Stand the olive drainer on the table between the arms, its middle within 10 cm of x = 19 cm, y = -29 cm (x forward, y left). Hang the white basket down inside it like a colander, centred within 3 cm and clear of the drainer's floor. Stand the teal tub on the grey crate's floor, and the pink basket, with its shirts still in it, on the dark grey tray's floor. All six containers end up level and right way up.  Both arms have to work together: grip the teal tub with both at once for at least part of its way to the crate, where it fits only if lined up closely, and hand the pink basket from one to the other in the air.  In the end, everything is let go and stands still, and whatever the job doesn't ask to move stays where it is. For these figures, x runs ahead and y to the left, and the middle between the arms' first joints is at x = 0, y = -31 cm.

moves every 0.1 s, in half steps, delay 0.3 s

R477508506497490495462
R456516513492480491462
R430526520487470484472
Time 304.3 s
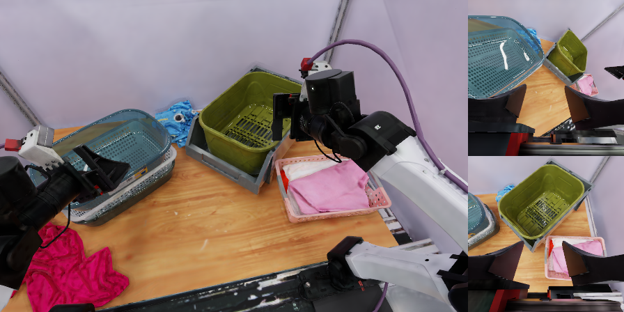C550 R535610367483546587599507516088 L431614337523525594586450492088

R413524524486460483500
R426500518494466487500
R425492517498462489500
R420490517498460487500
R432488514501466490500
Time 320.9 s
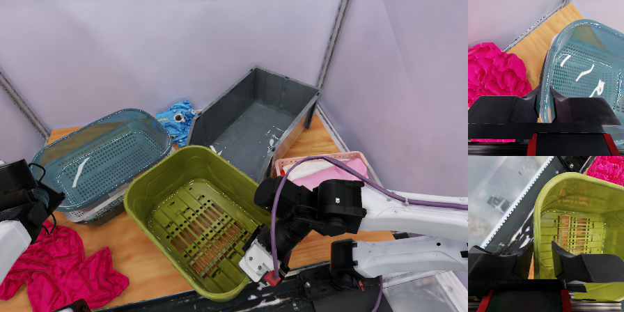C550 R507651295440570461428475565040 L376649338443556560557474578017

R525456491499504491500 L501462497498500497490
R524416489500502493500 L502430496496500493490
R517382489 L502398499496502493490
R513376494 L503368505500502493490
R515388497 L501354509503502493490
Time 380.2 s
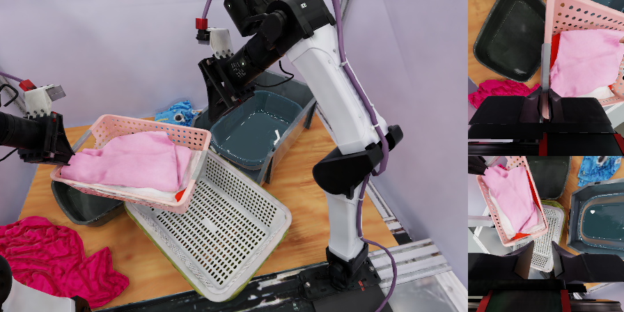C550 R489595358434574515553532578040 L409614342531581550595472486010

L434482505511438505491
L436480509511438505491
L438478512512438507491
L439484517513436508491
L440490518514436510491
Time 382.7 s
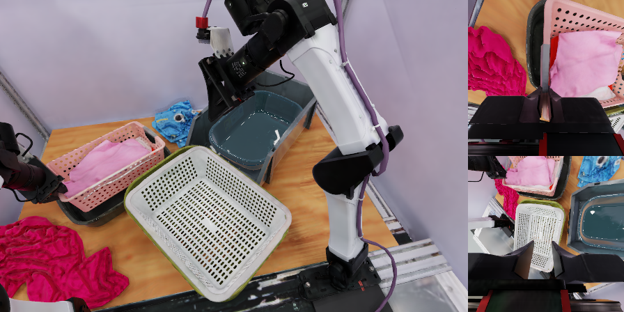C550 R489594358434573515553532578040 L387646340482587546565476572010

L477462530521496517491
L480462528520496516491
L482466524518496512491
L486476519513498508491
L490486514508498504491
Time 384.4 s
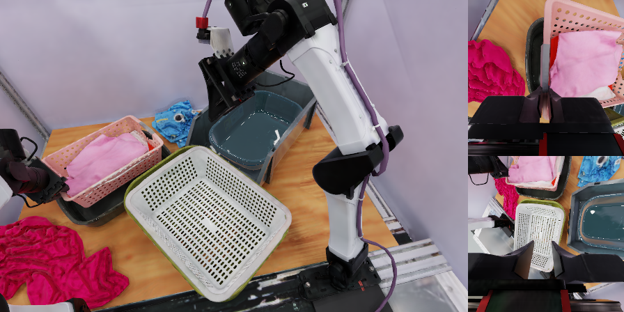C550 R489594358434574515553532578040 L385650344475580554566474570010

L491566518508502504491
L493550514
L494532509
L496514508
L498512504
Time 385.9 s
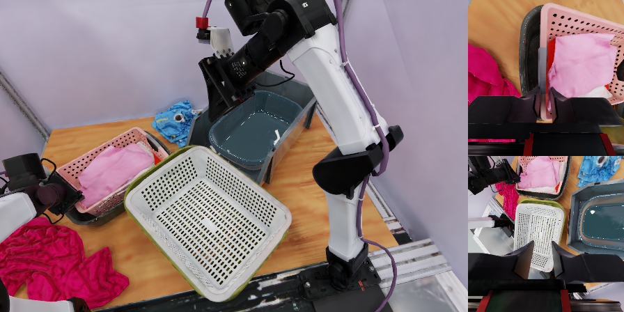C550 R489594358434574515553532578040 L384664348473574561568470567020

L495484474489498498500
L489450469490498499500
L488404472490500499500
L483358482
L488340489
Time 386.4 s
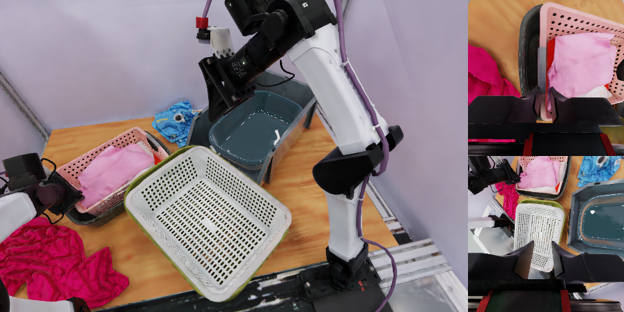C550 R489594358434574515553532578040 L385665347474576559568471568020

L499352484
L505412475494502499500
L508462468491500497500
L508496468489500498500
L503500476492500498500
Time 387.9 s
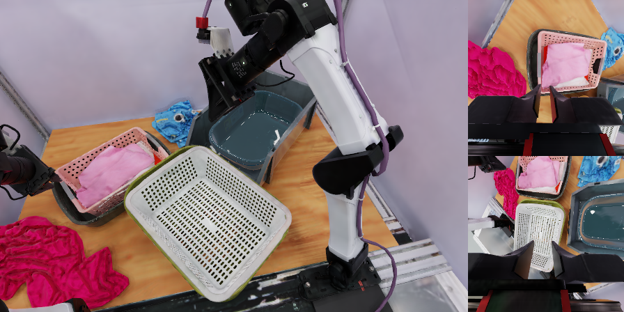C550 R489594358434574515553532578040 L383637344474578557568472568020

hold
hold
hold
hold
hold
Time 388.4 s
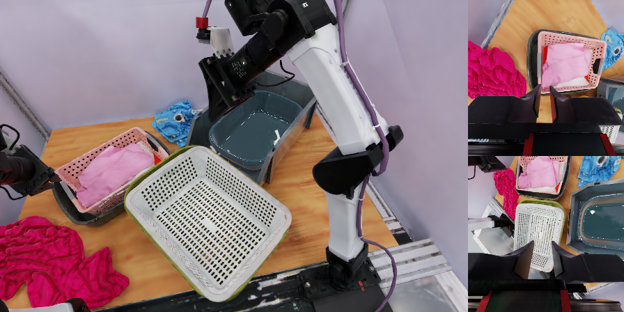C550 R489594358434574515553532578040 L383637344474577557568473568020

hold
hold
hold
hold
hold
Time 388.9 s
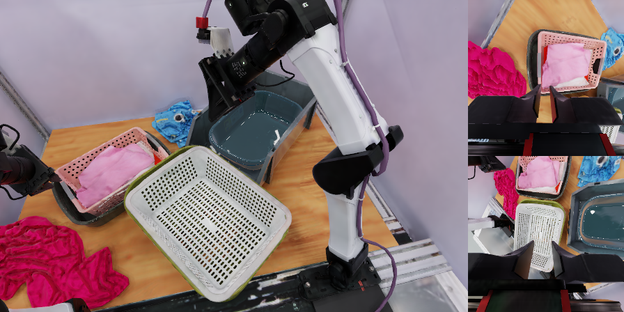C550 R490594358434574515553532578040 L383637344474577557568473568020

done
